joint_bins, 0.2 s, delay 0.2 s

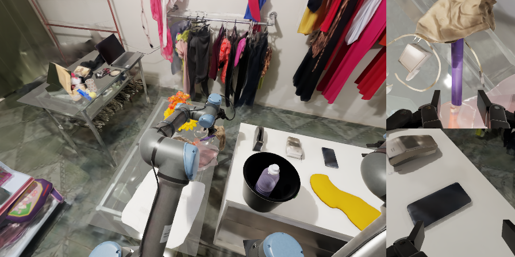R joints -149 -145 -46 -91 136 -107, 452 -958 198, 54 49 -68, 66 -75 0, 88. L joints -114 -144 -56 -66 97 35, 719 -123 103, 11 8 -99, -85 -51 -14, 45. Camera -119 9 1035, 68 -3 -73, -5 -100 0

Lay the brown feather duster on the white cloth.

128 128 128 128 128 128 255 128 124 127 134 128 128 111
